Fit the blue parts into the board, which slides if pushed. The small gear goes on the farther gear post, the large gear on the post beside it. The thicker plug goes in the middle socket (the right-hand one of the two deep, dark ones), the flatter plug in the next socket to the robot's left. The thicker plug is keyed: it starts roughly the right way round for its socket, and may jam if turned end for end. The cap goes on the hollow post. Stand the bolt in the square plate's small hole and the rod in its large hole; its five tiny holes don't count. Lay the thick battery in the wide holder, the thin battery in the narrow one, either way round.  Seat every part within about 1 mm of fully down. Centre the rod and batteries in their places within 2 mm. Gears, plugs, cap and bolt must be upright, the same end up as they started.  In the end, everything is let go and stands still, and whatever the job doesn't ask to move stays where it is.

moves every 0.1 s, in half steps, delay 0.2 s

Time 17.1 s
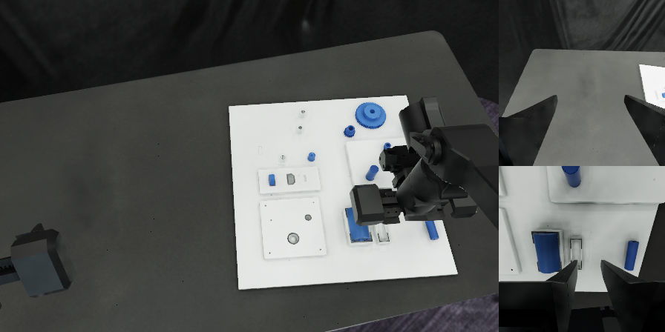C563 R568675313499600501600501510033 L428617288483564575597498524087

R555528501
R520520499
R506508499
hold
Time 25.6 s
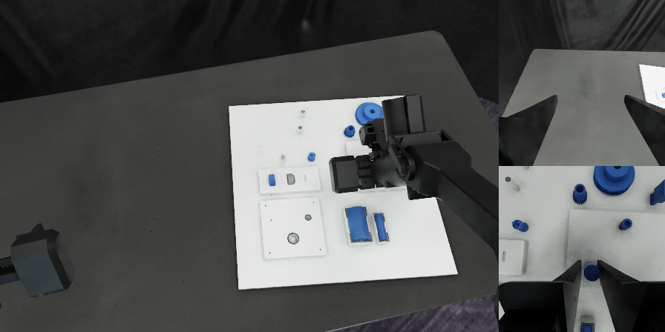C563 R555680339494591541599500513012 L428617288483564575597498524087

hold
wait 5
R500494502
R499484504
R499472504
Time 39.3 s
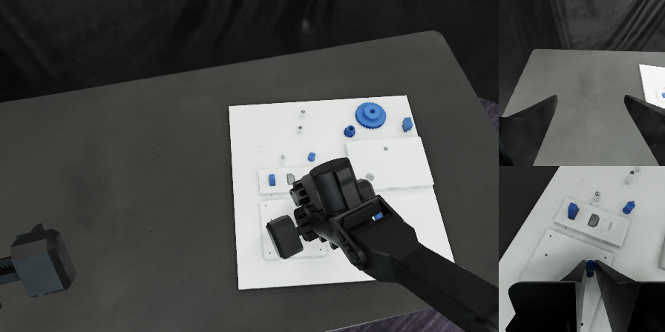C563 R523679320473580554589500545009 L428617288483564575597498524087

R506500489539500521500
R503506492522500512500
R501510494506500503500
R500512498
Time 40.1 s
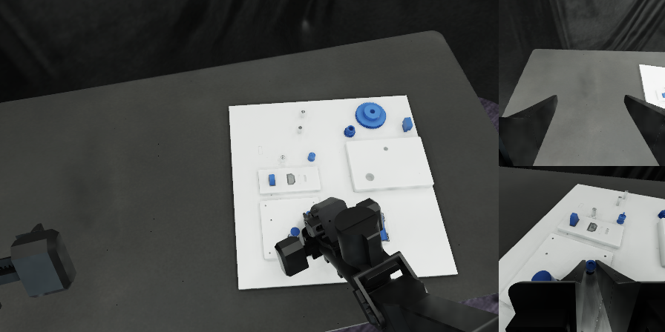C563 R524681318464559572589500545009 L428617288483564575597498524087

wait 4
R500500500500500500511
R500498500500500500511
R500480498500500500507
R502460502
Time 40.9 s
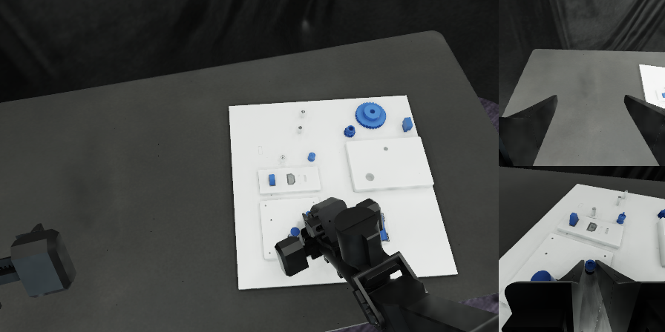C563 R524682318464560572589500545022 L428617288483564575597498524087

R501456506
R505458507
R522472526496504499500
R541488543490510498500
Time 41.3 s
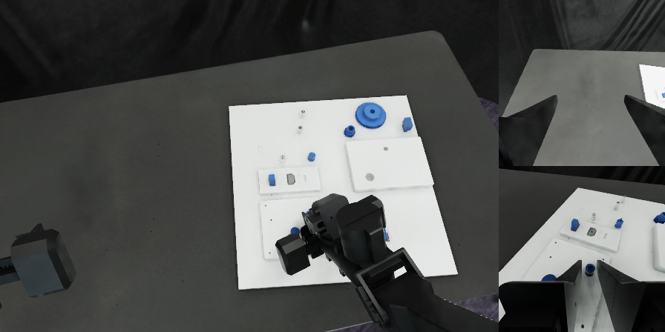C563 R524675318464560572589501545018 L428617288483564575597498524087

R568492568485514495506
R584494581481518493506
R593492590479520492506
R593494590479520492500
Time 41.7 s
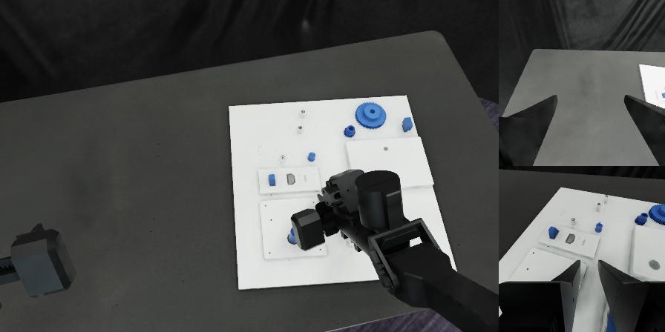C563 R537674329472568567593503537025 L428617288483564575597498524087

R592492592479518494500
R596492593479518494500
R596492593479520492500
R596492591479520492500
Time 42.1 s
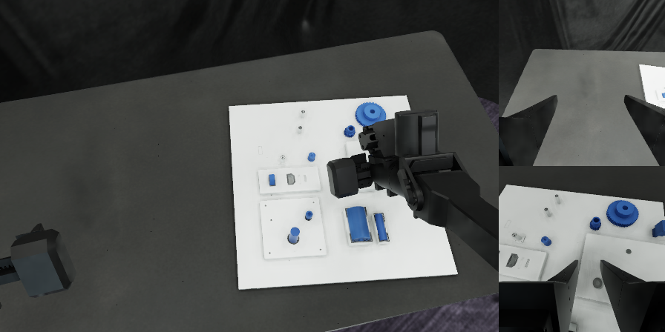C563 R555674347483580558597504523027 L428617288483564575597498524087

R589492586479518492500
R582492578481516493500
R560502556487512496500
R540508537494508497500
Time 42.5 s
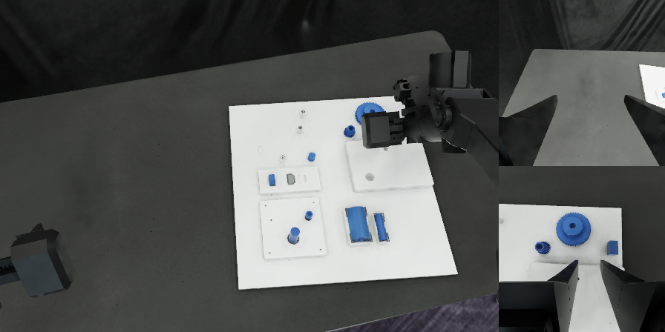C563 R573675364494589545599502510027 L428617288483564575597498524087

R517508517
R507500507
R501494504
R501494504
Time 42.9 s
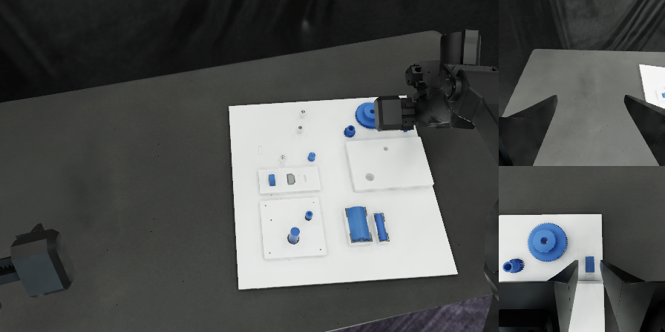C563 R577677368496591542600501507027 L428617288483564575597498524087

R501492504
R502494502
R502496502
R502496500
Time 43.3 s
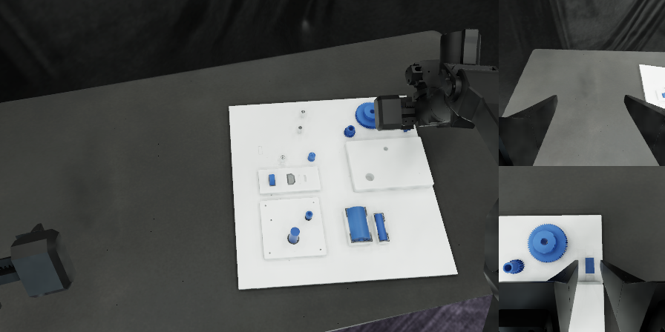C563 R577677368496590542600501507027 L428617288483564575597498524087

hold
hold
hold
hold
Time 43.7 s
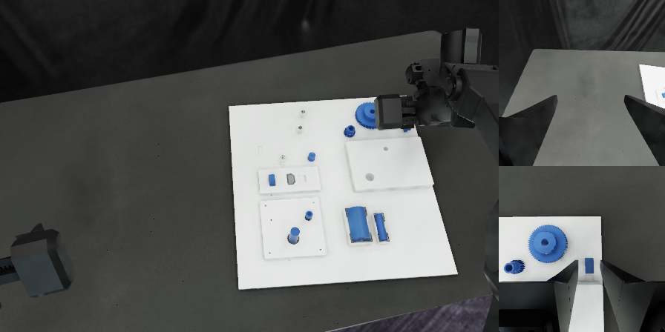C563 R577677368496590543600501507027 L428617288483564575597498524087

R500512502500498500500
R499522504500496500500
R502528502
R500528500
R500518500
R498510500
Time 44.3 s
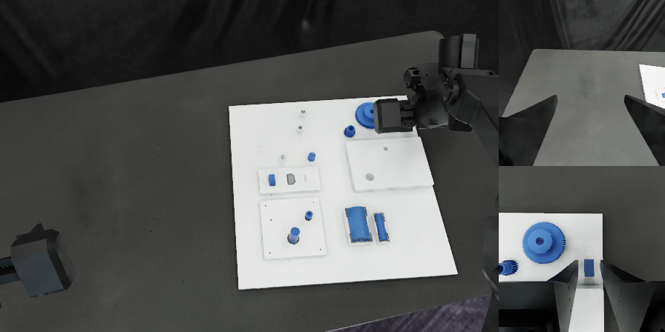C563 R578681368496590543600500508027 L428617288483564575597498524087

R500504500500500500480
R500502500500498500480
R500502500500500500492
hold
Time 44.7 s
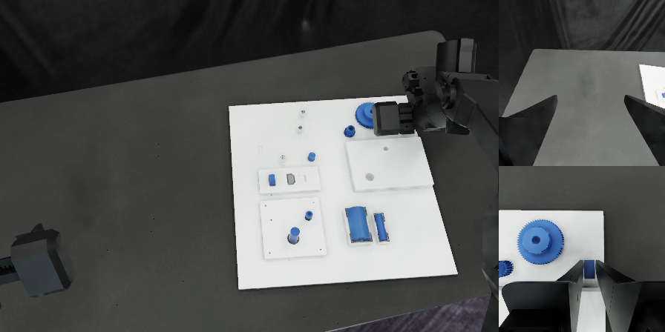C563 R578682368496590543600500509009 L428617288483564575597498524087

hold
hold
hold
hold
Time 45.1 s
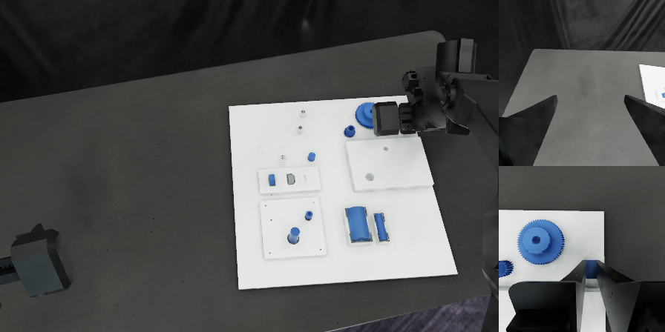C563 R578682369496590543600500509009 L428617288483564575597498524087

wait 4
R498484498
R496470497
R474460488498500502500
R453460476497500504500
R419474460497500508500
R403492449497500508500
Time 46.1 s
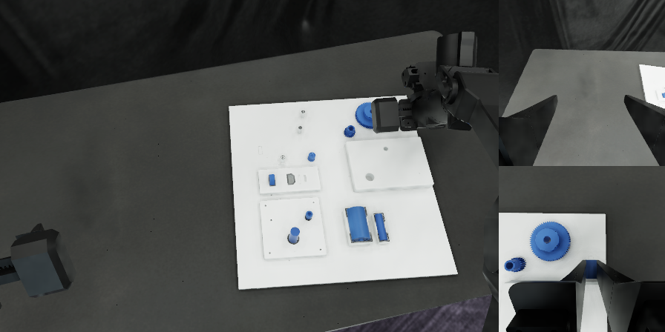C563 R573676366495591541600502509009 L428617288483564575597498524087

R392500444496502510500
R388500443496502510500
R387498445496500510500
R389500445496502510500
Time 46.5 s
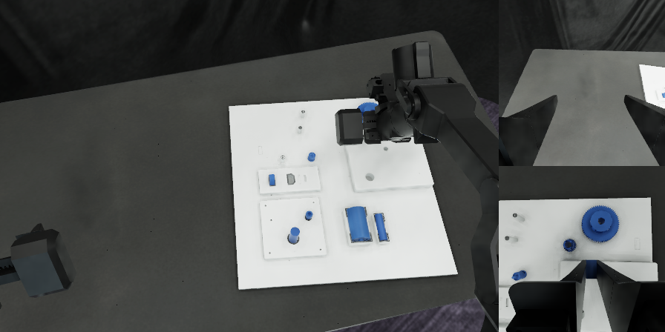C563 R552675355490591539599508508009 L428617288483564575597498524087

R388500443496502510500
R388500443496502510500
R405504452497500508500
R419508460497500508500
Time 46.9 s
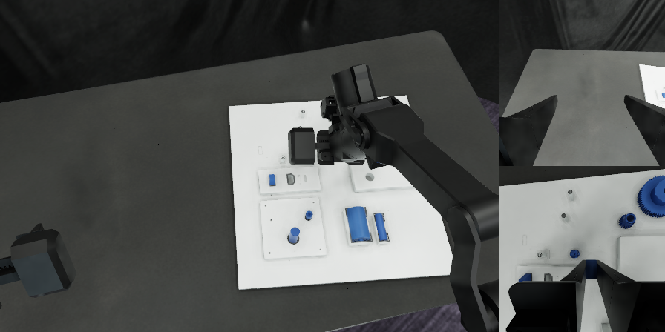C563 R529675344485592537599514507009 L428617288483564575597498524087

R451516476
R472520487
R490514496
R496504499
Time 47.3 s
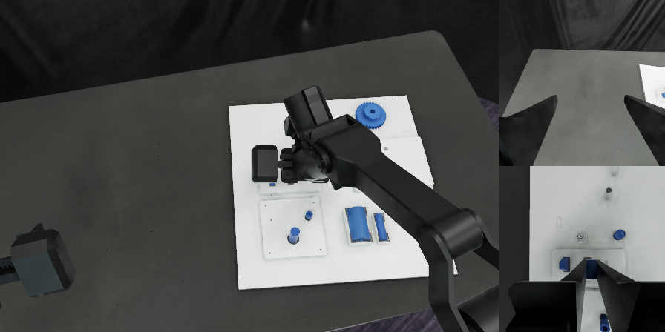C563 R518678338482592535598517507009 L428617288483564575597498524087

hold
hold
hold
hold
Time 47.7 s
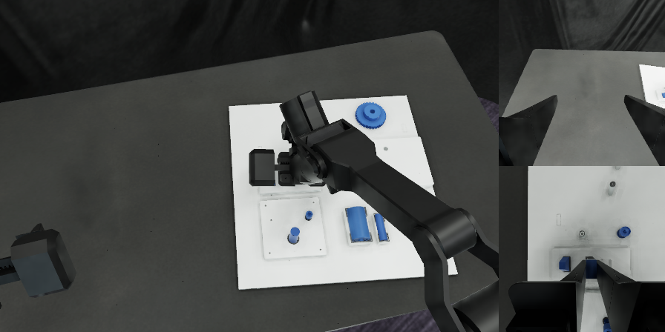C563 R518679338482592535598517507009 L428617288483564575597498524087

hold
R502500500
R502502500
R500506500
R500508500
R502508500
R504506503
R506504503
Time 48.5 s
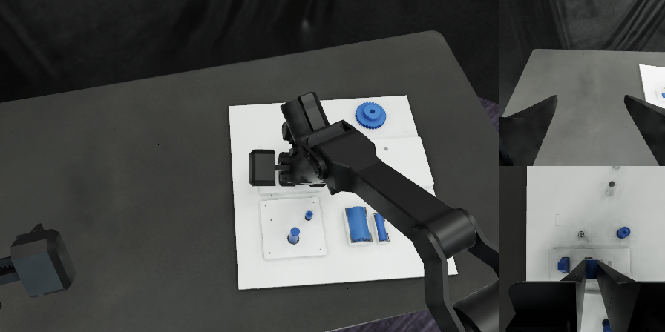C563 R518680338482592536598517507009 L428617288483564575597498524087

R506502503
R502502502505502493500
R500504500509502481500
R498506498512502476500
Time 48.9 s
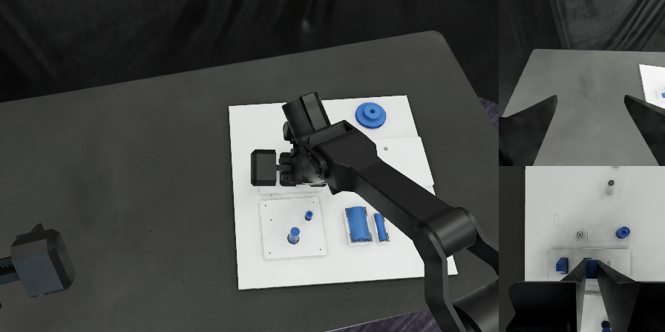C563 R518680338482592536598516507009 L428617288483564575597498524087

R496506497512502476500
R498512498506502487500
R498516500
R500512500
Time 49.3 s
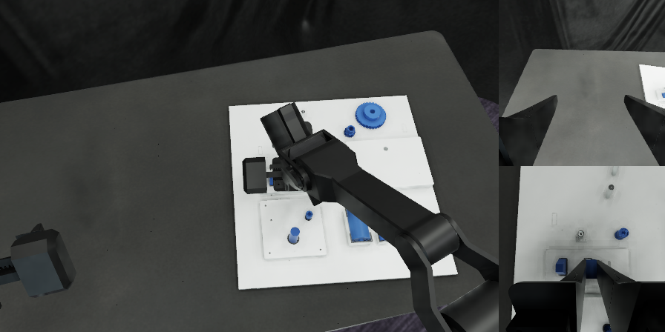C563 R517681338497590544600500507009 L428617288483564575597498524087

R500506500
hold
hold
hold
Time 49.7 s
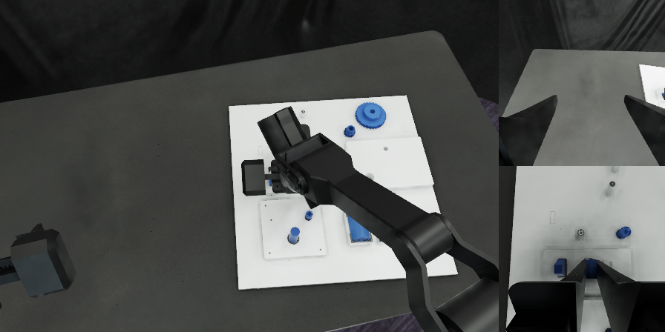C563 R517682338496590543600501507009 L428617288483564575597498524087

hold
R500500498500500500511
R500496500500500500511
R500484500500500500508
R500468502
R500462502
R500462502
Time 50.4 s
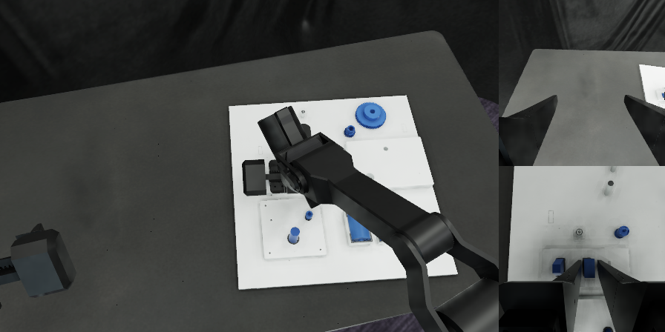C563 R518681338497590543600500507019 L428617288483564575597498524087

R515478517502498500500
R532488530506496501500
R558494552510496500510
R574494567512494500510
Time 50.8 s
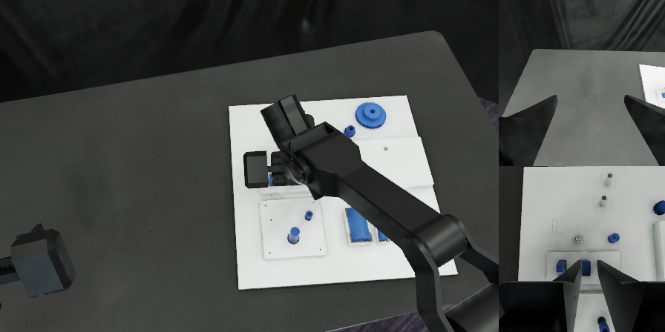C563 R521676341496590544600500507019 L428617288483564575597498524087

R586492579514494500506
R590494580514492500500
R581492574512494502500
R572494567512494502500
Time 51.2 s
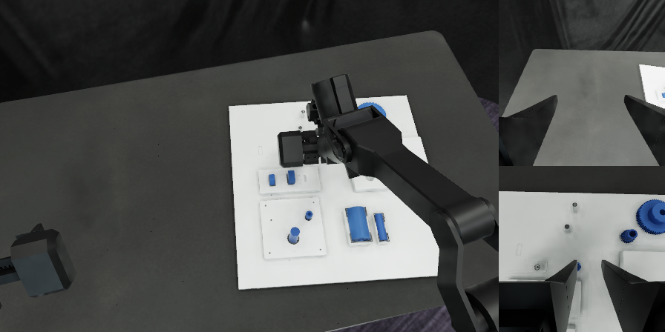C563 R539676357494585552599500512030 L428617288483564575597498524087

R551502547510496502500
R532510530506496499500
R512506514
R503498507
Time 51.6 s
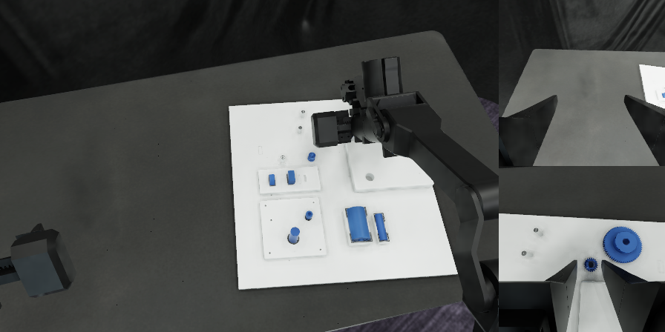C563 R548678365492583555599500514030 L428617288483564575597498524087

R500494502
R500496502
R500496502
R500496502
R500496502
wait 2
